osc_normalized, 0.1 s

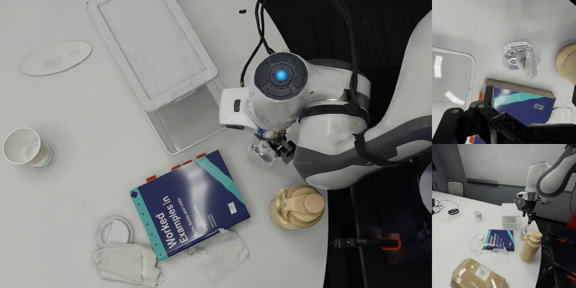R 382 -139 223, -4 1 -100, -55 84 3, 88. Camera 504 61 1130, -2 -21 -98, -99 10 0

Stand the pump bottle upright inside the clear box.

[0.000, 0.000, 0.000, 0.000, 0.000, 0.000, -1.00]
